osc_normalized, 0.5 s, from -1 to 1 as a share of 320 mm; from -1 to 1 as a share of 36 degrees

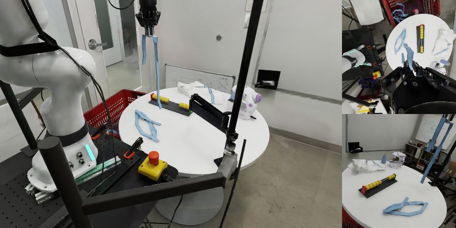R 491 28 510, 0 0 -100, 98 -17 0, 19. Camera -259 -560 687, 71 45 -54, 53 -85 0

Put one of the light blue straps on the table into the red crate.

[0.001, 0.000, -0.002, 0.000, 0.000, 0.000, 1.00]
